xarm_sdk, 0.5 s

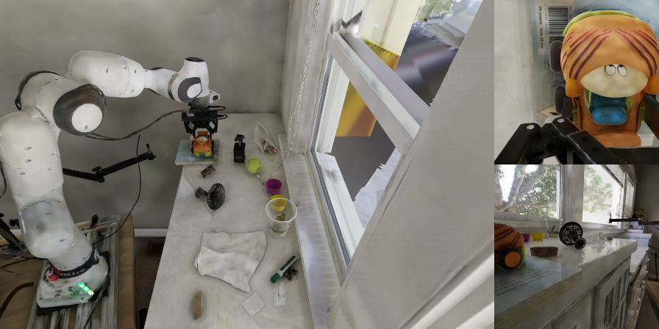R 502 362 58, -2 -1 -100, -96 27 2, 65. Camera 375 -617 753, 24 71 -66, 95 -32 0
arm.set_servo_cartesian([501.9, 361.8, 58.0, 179.0, -1.2, -105.5])
arm.set_gripper_position(628)

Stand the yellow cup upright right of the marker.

arm.set_servo_cartesian([504.9, 365.0, 54.0, 179.6, -0.1, -105.5])
arm.set_gripper_position(849)
